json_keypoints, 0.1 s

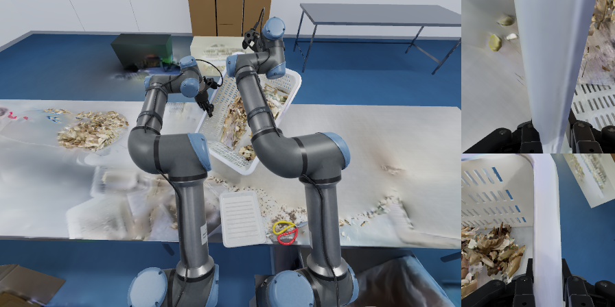R 936 -145 462, 70 9 -71, 64 -51 57, 25. L 821 106 220, 7 -23 -97, -70 -70 11, 25. Camera -67 -30 923, 65 1 -76, 2 -100 1
{"right": {"points": [852.3, -155.2, 546.9, 921.8, -133.7, 448.8, 950.6, -156.3, 474.5]}, "left": {"points": [811.8, 132.7, 336.8, 804.8, 90.0, 222.7, 836.3, 121.3, 217.8]}}

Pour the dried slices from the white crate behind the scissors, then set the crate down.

{"right": {"points": [853.0, -168.6, 557.1, 932.3, -153.0, 467.8, 945.1, -162.8, 479.7]}, "left": {"points": [809.8, 117.5, 338.5, 813.9, 81.5, 223.7, 828.0, 96.1, 221.4]}}
